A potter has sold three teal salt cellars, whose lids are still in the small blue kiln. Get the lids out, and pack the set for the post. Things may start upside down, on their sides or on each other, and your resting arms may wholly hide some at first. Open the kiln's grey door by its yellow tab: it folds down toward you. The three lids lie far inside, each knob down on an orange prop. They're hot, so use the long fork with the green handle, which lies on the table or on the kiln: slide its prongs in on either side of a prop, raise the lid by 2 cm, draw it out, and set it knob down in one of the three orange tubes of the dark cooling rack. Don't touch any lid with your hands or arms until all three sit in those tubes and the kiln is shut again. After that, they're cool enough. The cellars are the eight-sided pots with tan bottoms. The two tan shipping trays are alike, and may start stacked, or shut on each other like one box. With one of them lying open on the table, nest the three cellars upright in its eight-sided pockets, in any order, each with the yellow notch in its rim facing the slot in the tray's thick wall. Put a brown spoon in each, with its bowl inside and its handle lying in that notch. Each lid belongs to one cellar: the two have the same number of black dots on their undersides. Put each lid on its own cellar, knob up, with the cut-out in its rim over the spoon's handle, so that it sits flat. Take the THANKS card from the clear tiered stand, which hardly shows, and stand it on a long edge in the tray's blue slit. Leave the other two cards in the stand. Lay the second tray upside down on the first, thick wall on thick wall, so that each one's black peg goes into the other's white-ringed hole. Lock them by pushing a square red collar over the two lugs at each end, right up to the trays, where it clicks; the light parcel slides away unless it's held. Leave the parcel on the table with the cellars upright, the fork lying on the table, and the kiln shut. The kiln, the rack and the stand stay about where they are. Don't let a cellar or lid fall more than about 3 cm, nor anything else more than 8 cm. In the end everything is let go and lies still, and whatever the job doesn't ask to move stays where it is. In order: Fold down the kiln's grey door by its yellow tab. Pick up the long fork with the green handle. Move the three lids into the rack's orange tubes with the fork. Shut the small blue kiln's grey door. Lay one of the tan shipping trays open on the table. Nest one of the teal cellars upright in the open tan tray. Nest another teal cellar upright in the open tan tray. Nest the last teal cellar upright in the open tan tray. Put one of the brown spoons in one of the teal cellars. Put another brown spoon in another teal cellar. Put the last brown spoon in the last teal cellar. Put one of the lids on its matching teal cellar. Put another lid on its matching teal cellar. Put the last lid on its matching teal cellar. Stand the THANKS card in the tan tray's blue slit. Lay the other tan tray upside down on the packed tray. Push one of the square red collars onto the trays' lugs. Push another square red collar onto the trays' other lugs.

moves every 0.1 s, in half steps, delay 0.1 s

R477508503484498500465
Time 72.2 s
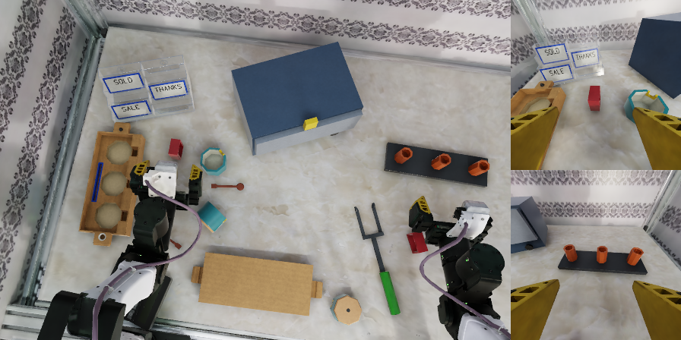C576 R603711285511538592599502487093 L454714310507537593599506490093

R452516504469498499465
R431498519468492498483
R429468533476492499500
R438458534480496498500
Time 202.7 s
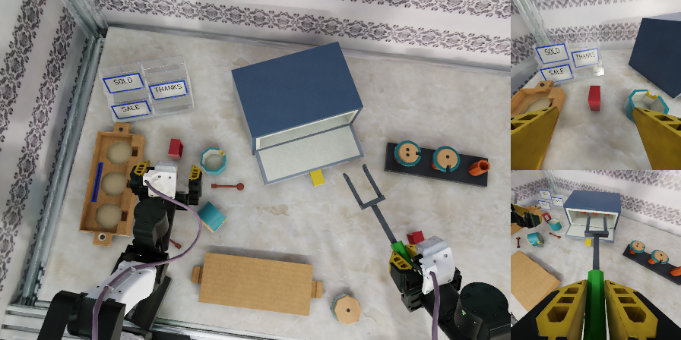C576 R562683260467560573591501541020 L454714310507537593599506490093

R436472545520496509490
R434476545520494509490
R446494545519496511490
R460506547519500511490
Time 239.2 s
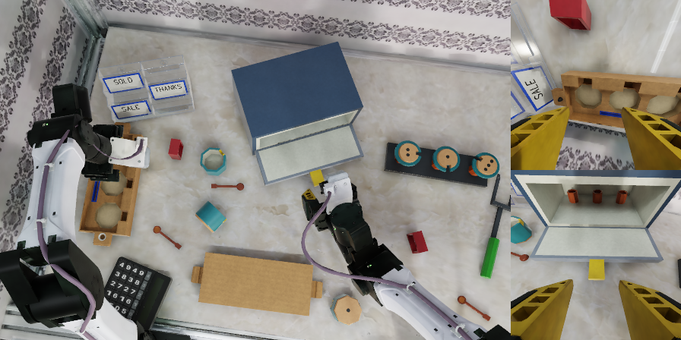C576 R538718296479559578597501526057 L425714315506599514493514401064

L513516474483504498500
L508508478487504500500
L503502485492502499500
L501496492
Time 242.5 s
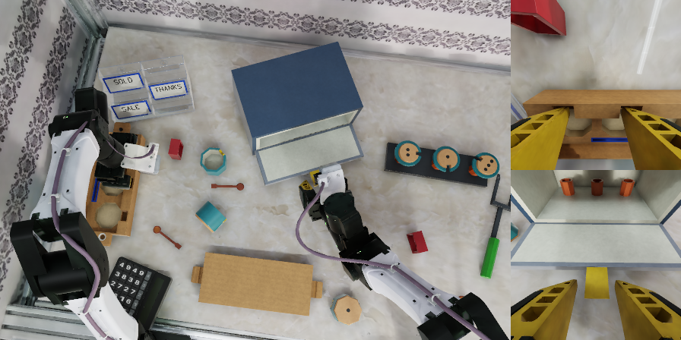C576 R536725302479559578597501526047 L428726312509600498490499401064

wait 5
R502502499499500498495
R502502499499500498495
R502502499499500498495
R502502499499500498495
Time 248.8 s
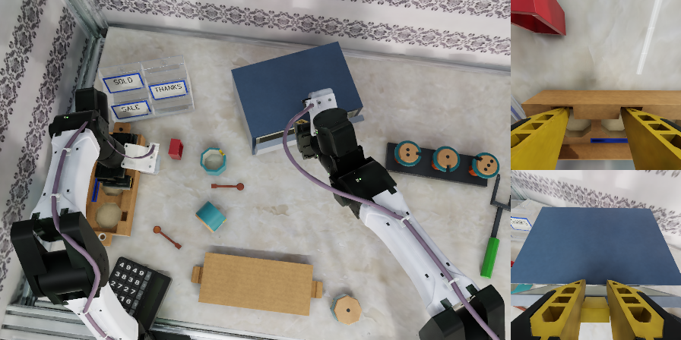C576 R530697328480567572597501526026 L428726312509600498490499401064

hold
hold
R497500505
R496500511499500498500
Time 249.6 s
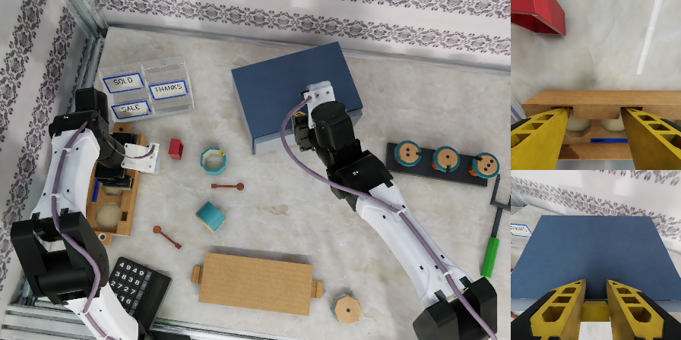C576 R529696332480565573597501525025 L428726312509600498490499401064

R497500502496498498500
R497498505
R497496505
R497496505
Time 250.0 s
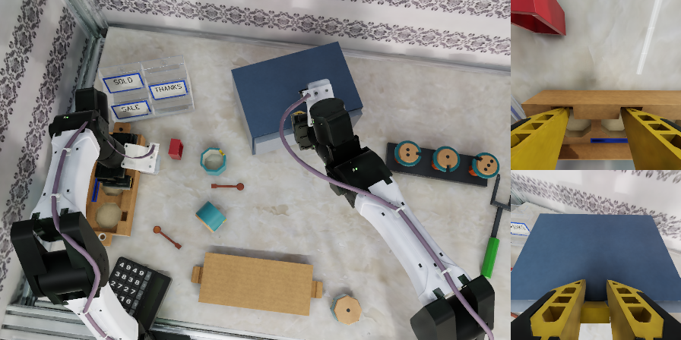C576 R529697332481567572597500525025 L428726312509600498490499401064

R498496504
R497496505
R497496505
R498496504
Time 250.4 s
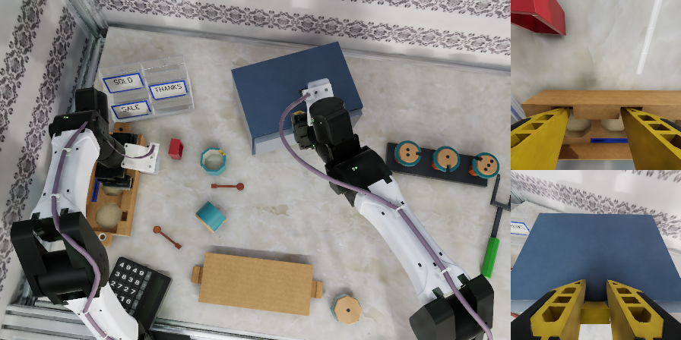C576 R529697332481567572597500525025 L428726312509600498490499401064

R498496504
R498496504
R498496504
R498496504
R498496504
R498496504
R498496504
R498496504503500500525 L500500500500500500460
R498496504503500500525 L500500500500500500460
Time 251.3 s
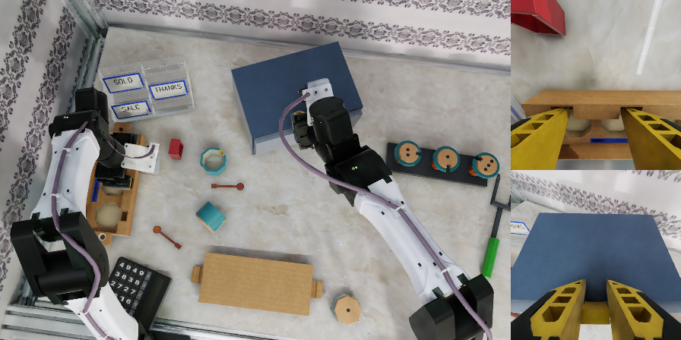C576 R528696333481566573597500525037 L428726312509600498490499401051

R500500497500500500513 L500500500500500500460
R504500489 L500500500500502500460
R504502489 L500500500500500500460
R506502488
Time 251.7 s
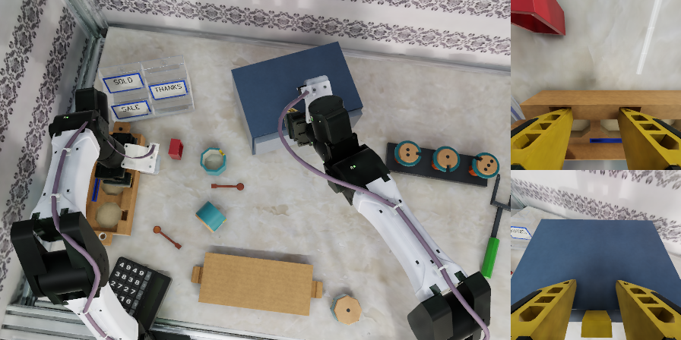C576 R528696334480565574597501525049 L428726312509600498490499401052

R506482488500500500500 L497488490497500500490
R504460489501500502500 L495478478494500499490
R505442481504500502500 L494458469492498499490
R505426471 L495436461492498499490
R512418444503498500500 L499416457492494499490
R518416420499498498500 L506400462497488500490
R522430409493498495500 L507392479506486501490
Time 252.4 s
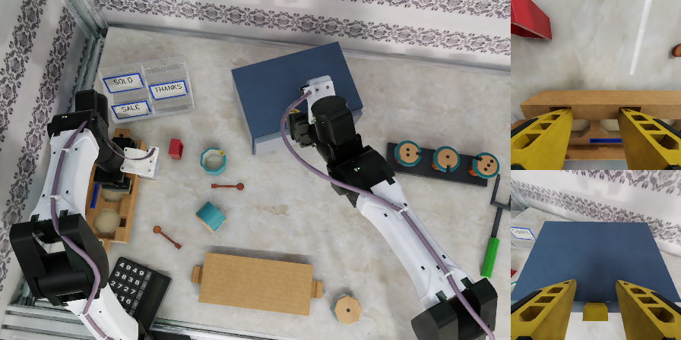C576 R530690330480564574597501525049 L429723306509599489491490401052

R517458400488490491532 L519394492512478503490
R512488393482484486532 L535404496514472502490
R512512383476478483516 L548414496512466503490
R505510409482482486500 L536430500511472501490
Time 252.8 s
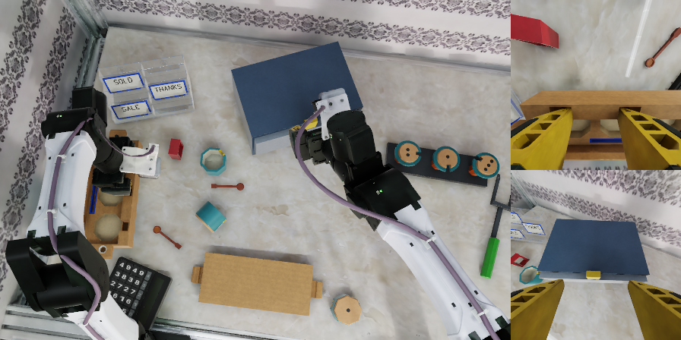C576 R533685318480569570596498530081 L433714304509599491500491400052

R506510408482478486500 L536430497511470501490
R506512404482474484500 L540428496511466501490
R509516396479472483500 L546422497513466500490
R510516390478470482500 L552418497514466502490
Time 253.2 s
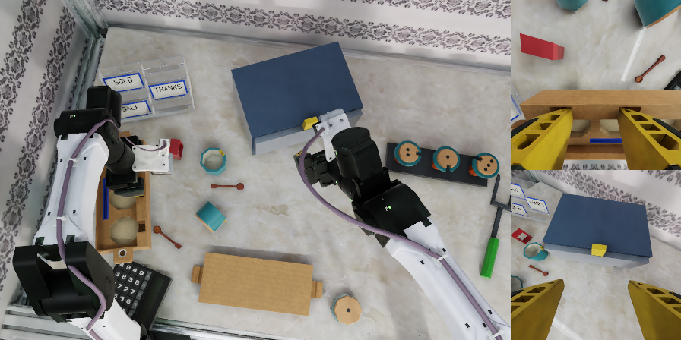C576 R535688307478575562592494539081 L440710302508599491513490401052

R513518388478468482500 L552418497514464502490
R514520389478470482500 L547424498516464500490
R515524386477470480500 L549428497516462500490
R515524384475470479500 L549432497516460500490
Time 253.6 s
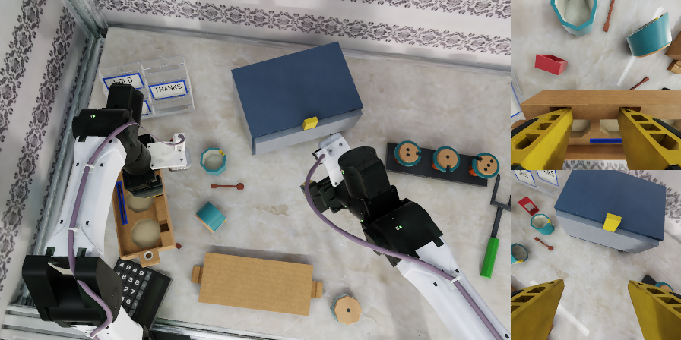C576 R537690295477582553585491551081 L449706301507599493526491404052

R516524388477472480500 L547436498516462500490
R518526384474470480500 L550440502518462501490
R521528381474470480500 L552442502520462499490
R520526387474472480500 L549444504520464499490
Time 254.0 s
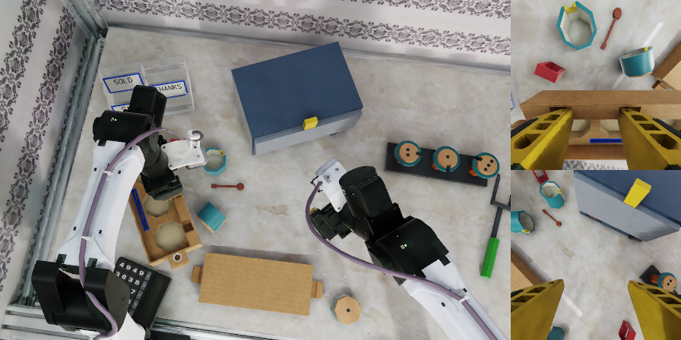C576 R539694282478588542577489563081 L457704299506600494540492409052

R522528383474472480500 L551448503519462498490
R524528382474470480500 L551452503519460498490
R525528383474472480500 L548452506519462498490
R527526382473472478500 L551450506520462497490
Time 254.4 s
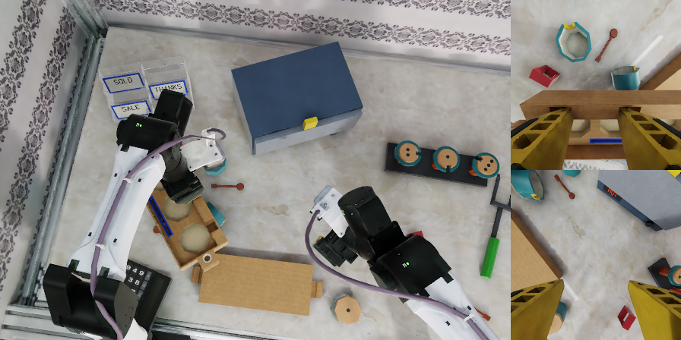C576 R541698270481593531567489573081 L466703296504600494553493416052

R527526379473472478500 L553450506519462495490
R529526385474474480500 L550450509521464494490
R534528381473474478500 L553448509521462494490
R535528380471472477500 L555450508519462495490
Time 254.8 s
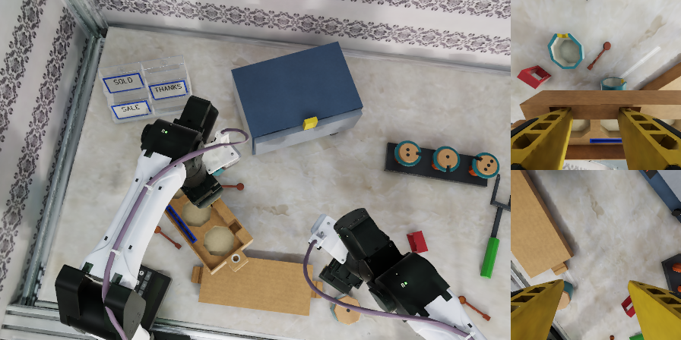C576 R543701257486597521557490582081 L474703294503600495565494424052

R535526386474474477500 L553450509519464495490
R535528383473474475500 L556454507518462496490
R537528382473474475500 L559460504515460496490
R535524393477476477500 L549466504513464497490
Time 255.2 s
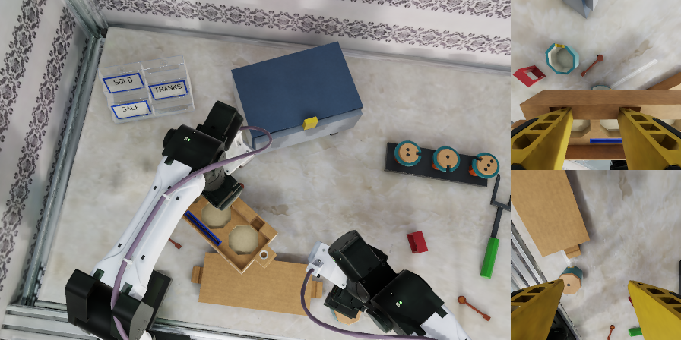C576 R544705245490599512544494589081 L483699292503600500575498434052

R536534403478480479500 L557474504512460496490
R535542411479482481500 L564482503510456497490
R536548426482486481500 L578490505512452496490
R534546443486492486500 L587494507512450493490
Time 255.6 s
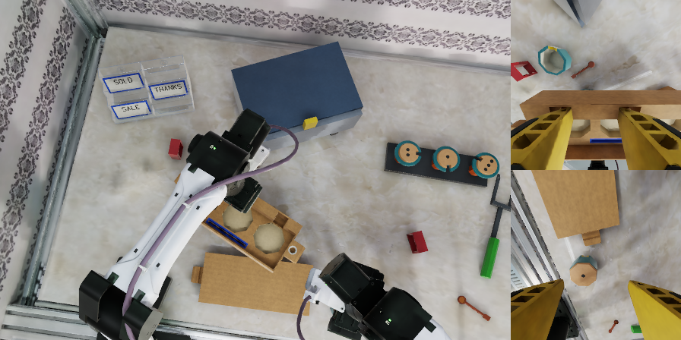C576 R546712234497600503535498594081 L493699290501600502585500447052

R526528462493496491500 L586502506512448493490
R519514472495498494500 L587508510512446493490
R515502478496498495500 L588512512514446492490
R517502476495498494500 L591514515515448490490
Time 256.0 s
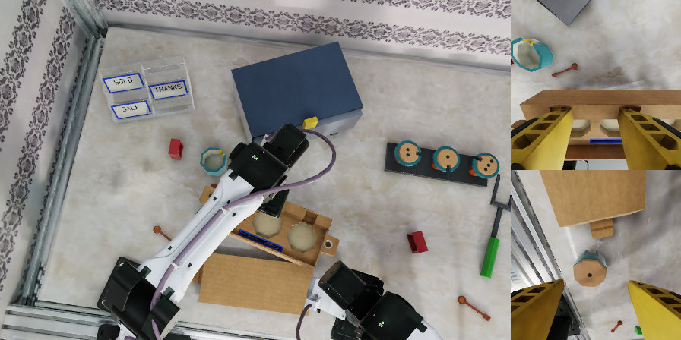C576 R546715233498600502534499594081 L505704286498600501594502465052

R519502475494498492500 L567502521517460489490
R520502474494498492500 L567508526518466488490
R519500475494498492500 L571516528520468487490
R519500479495500494500 L563510532519476485490
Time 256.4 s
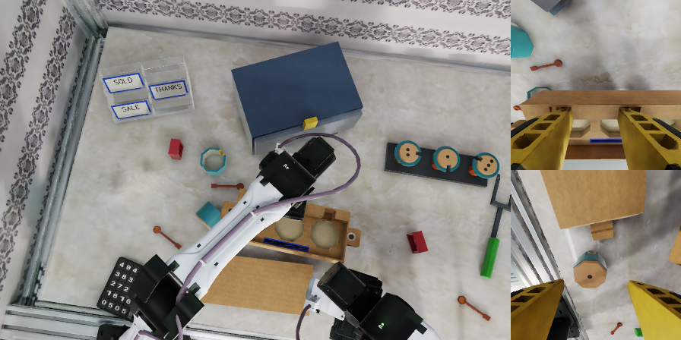C576 R547715231498600502533499594081 L513709284497600502598504481052

R516500485495500494500 L552522530517486486490
R511500491496500495500 L539528536516494485490
R506500495 L527522535516496488490
L518532526513496490490
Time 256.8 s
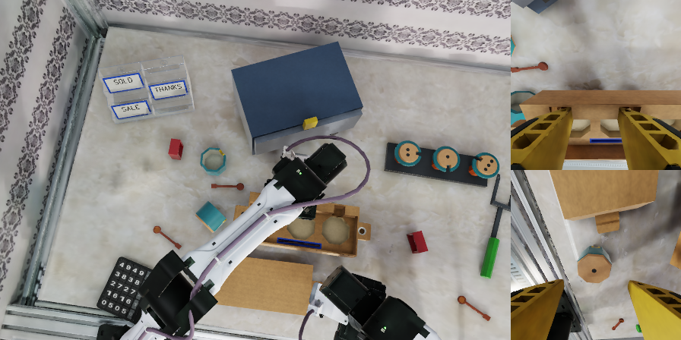C576 R549715229501600499533500594081 L517715284499600504599502484052

L516532523511496491490
L515530522511496491490
L516522523511496491490
L516518523511498491490
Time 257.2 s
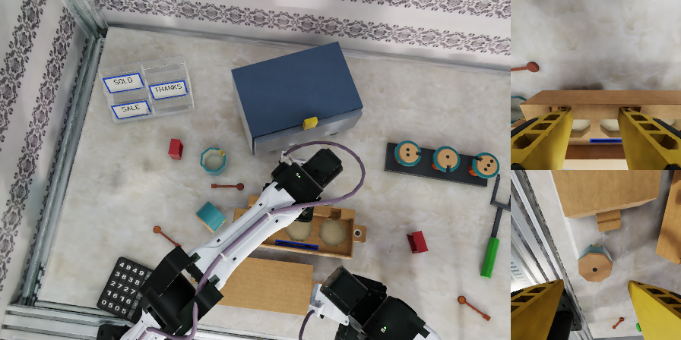C576 R549715229501600499533501594081 L516721284498600504599503485052

L516512523509498493490
L516510523511498494490
L516512523509498493490
L516508523509498493490
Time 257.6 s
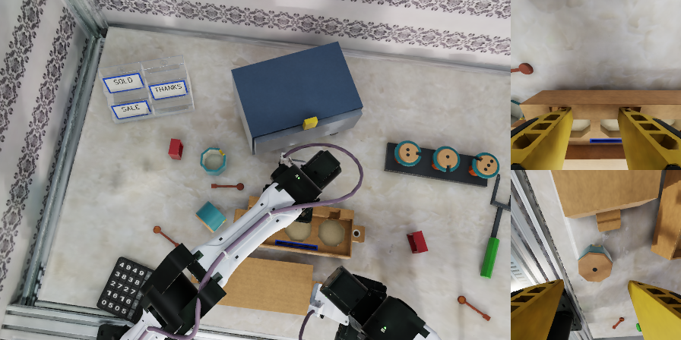C576 R549715229501600499533501594081 L517724284498600504599502485052

L513510520511498494490
L512510518509498495490
L509510518509498495490
L508508517508498497490
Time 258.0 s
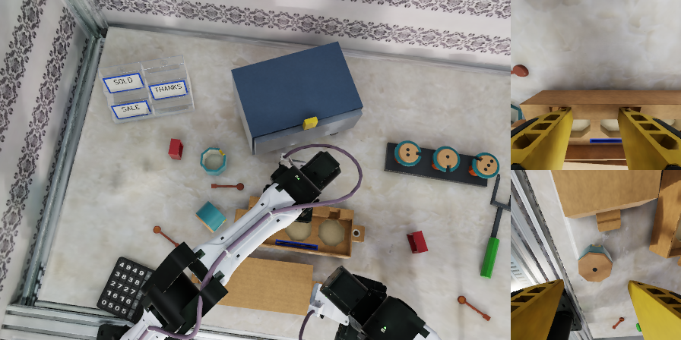C576 R549715229501600499533501594081 L517725284499600504599502485052

L507508515508498497490
L506506513508498497490
L506506513506498498490
L503506513506498498490
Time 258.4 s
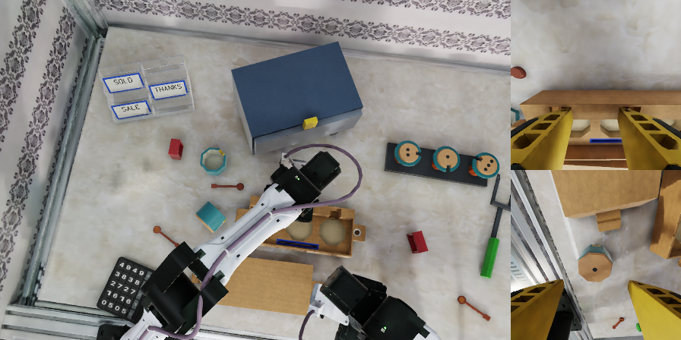C576 R549715229501600499533501594081 L518725285500600505599501485052

L503504513506498498490
L503504513506498498490
L500502510
L499502508
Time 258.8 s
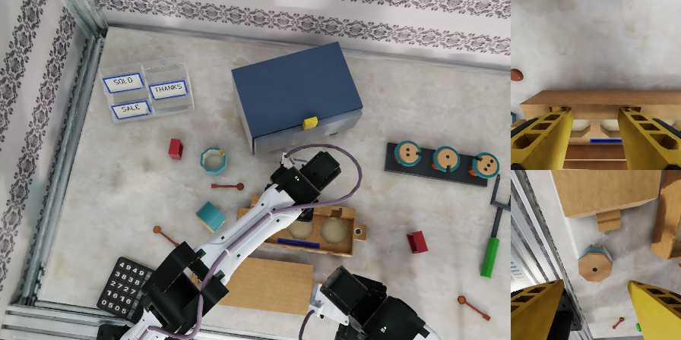C576 R549715229501600499533501594081 L518726285501600506599500485052

L498500507
L497498505
L497498505
L497498505
L497498505
L497498505
L495498504
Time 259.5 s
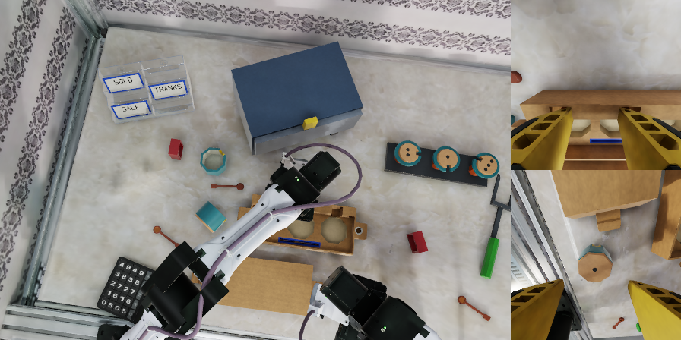C576 R549715229501600499533501594081 L519726286501600507599500485052

L497500502
L497500502
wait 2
L497500500500498503514
L497500500500498503510
L497500500500500503508
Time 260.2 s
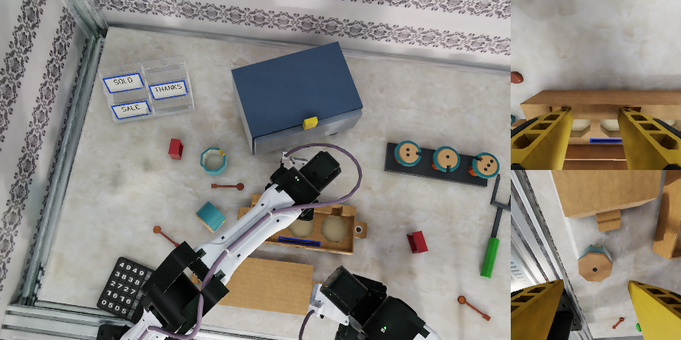C576 R549715229501600499533501594081 L518726287499600510599502487062

L505500493
L508498491495502497500
L508498491495502497500
L509484493497502492500
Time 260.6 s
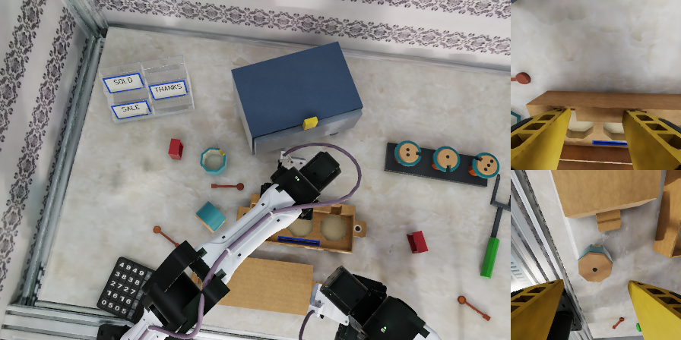C576 R549715229501600499533501594081 L517727287498600510599504487061

L511472494500504490500
L513446500506508482500
L516418508513512477500
L495406522520522474520
L476400534526534475520
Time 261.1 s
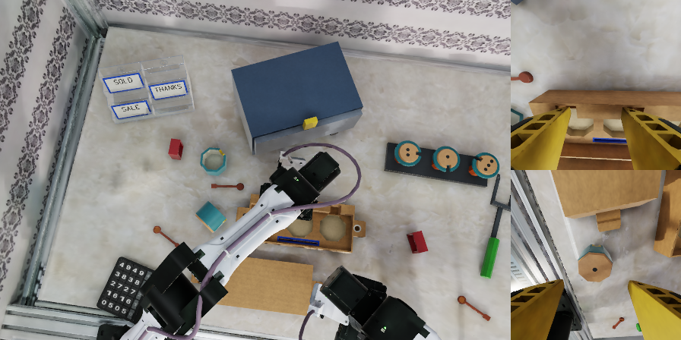C576 R549715229501600499533501594081 L516723287500599512599502484070

L465414540525534477511
L460428547528540478500
L460438547531544478500
L465442540529544479500
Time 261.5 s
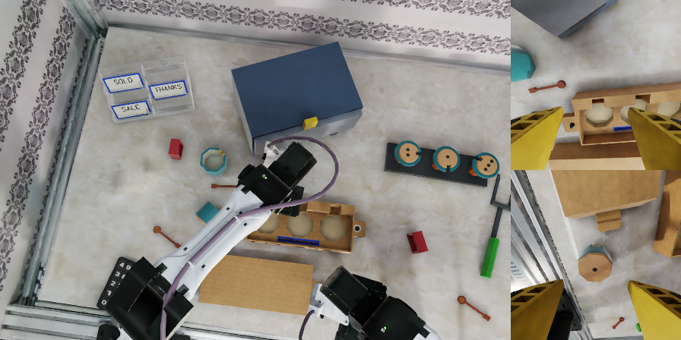C576 R549715229501600499533501594081 L505716292505598518596500472081

L466436547533546477500
L467434552536550474500
L473440547534546476500
L470446549537548476500
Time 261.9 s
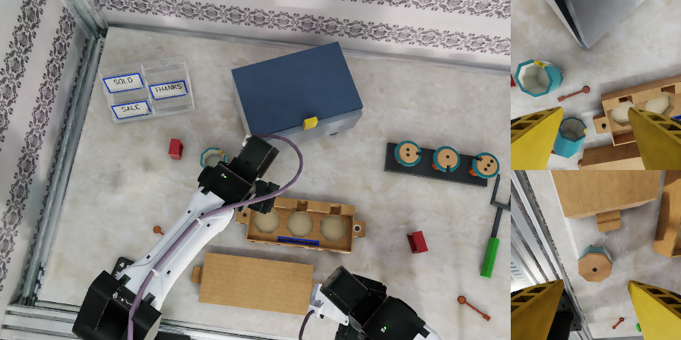C576 R549715229501600499533500594081 L493713297512596524591500458081

L470454552540552476500
L475458545538548477500
L470460549541550478500
L471458551545552477500
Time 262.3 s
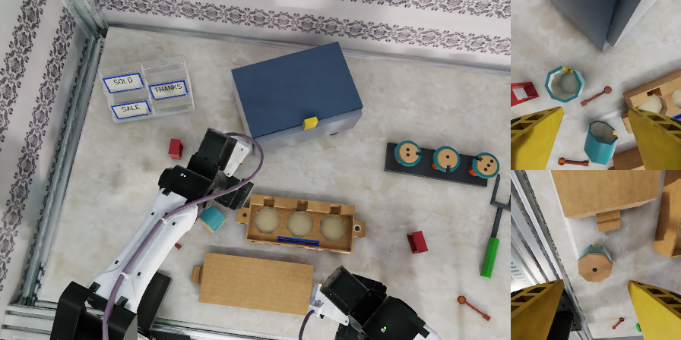C576 R549715229501600499533500594081 L482714302520594529583500445081

L478458546544550478500
L480462546542544479500
L495464545538542480500
L503466539535536483500
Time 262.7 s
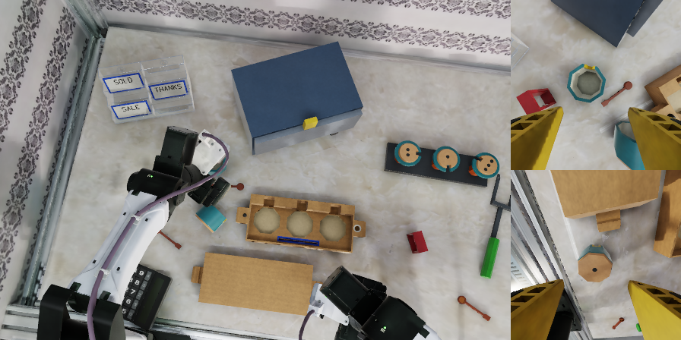C576 R549715229501600499533500594081 L473717306528590532574501433081

L506466536532532482500
L508472529529528485500
L514480524522522485500
L520486522516516488500
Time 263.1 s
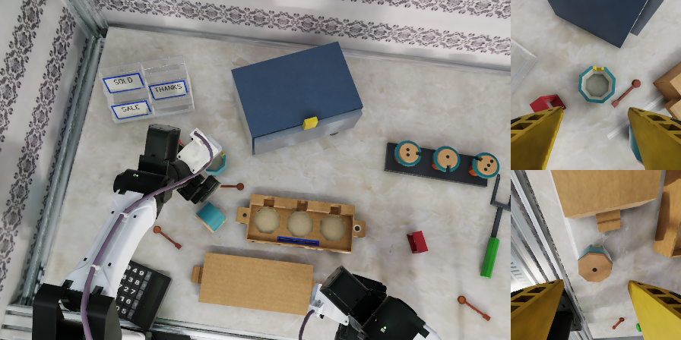C576 R549715229501600499533500594081 L470717308533588535569503428081

L525490521511514489500
L525496521510510490500
L524492524510510490500
L525484526513508490500
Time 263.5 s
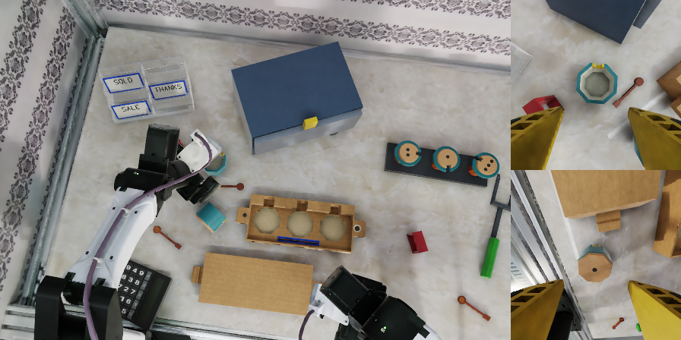C576 R549715229501600499533500594081 L470720308533589532568501427081

L524476527514508489500
L522468528517508489500
L521466529518508488500
L524466530518508488500
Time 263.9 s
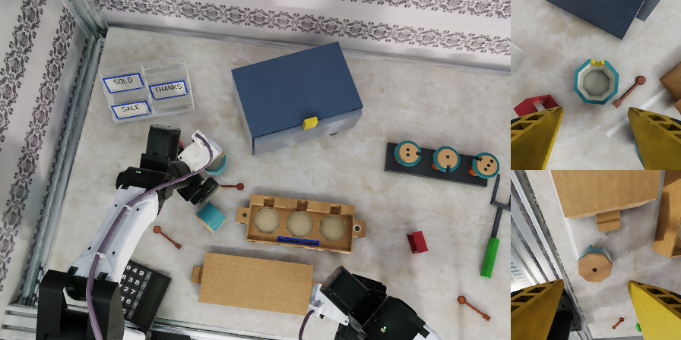C576 R549715229501600499533500594081 L470721308533589531568500427081

L524466530518508488500
L521468527517508489500
L516472520514506492500
L511478514509504495500
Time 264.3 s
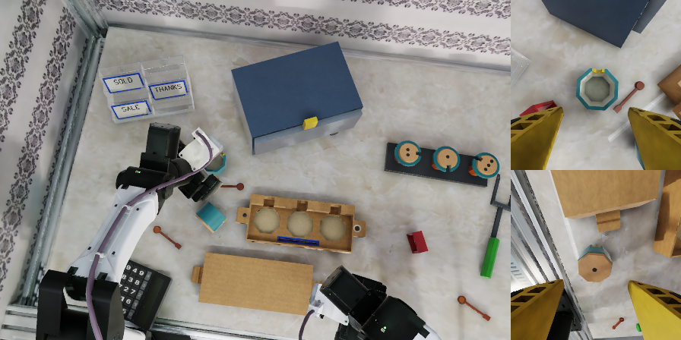C576 R549715229501600499533500594081 L472719310537586535567501426081

L506484508506504498500
L502488503
L500494500
L499496498
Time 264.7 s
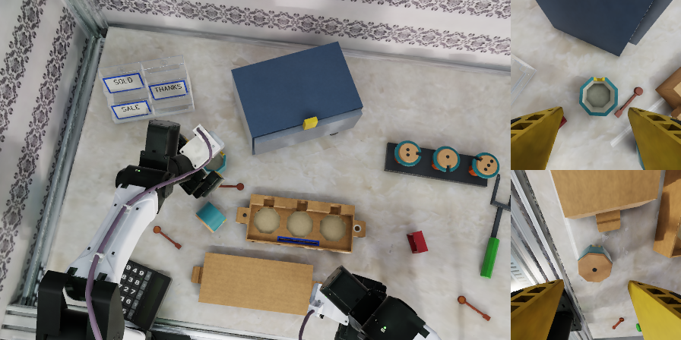C576 R549715229501600499533500594081 L473718312538585536566502425081

L499496498
L499496498
L499496498
L499496498
L499496498
L499496498
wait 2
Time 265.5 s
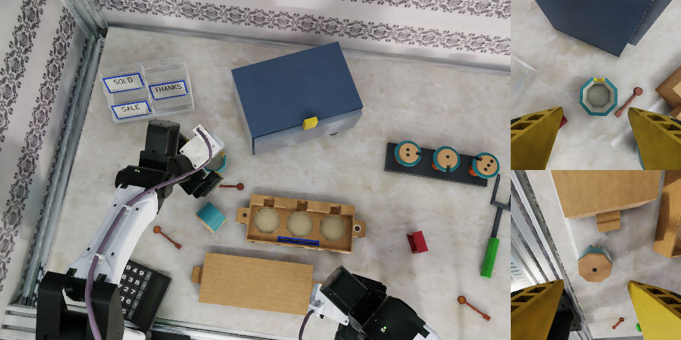C576 R549715229501600499533500594081 L473717312539585537566503425081

hold
L498502497
L498502497
L506514501496500501500
L515524503491502502500
L521532507490504503500
L522544505487504503500
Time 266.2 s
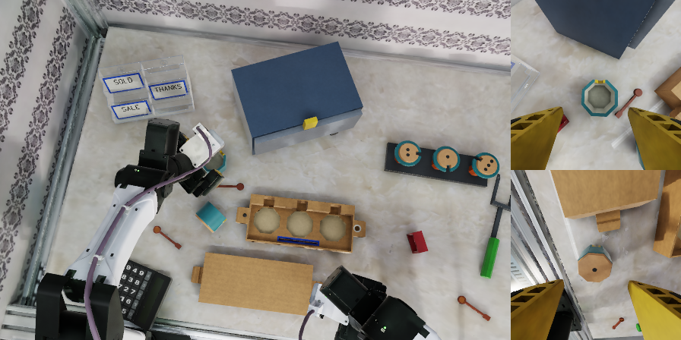C576 R549715229501600499533500594081 L474715314539584538565504424081

L519558498482504504500
L513558490482502504500
L512552493485502504500
L513548494487502503500
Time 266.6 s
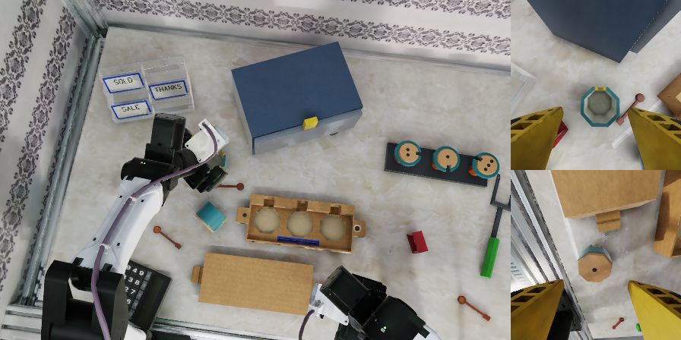C576 R549715229501600499533500594081 L476718315539585535564502423081

L512548496487502503500
L512552496485502504500
L513552494485502504500
L512548493487502503500
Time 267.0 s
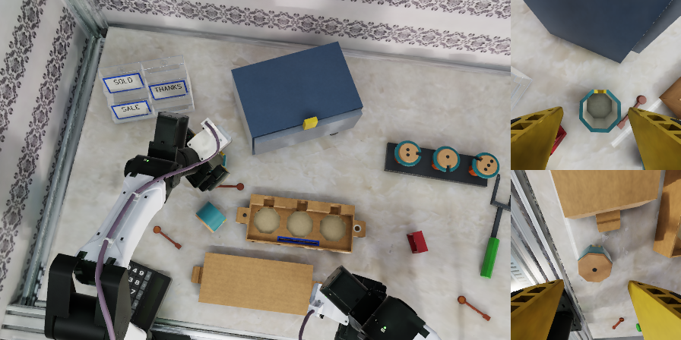C576 R549715229501600499533500594081 L477720316539586534564501423081

L509544488487502503500
L506542488488500504500
L506540488490500503500
L506540488488500504500
L504540489490500503500
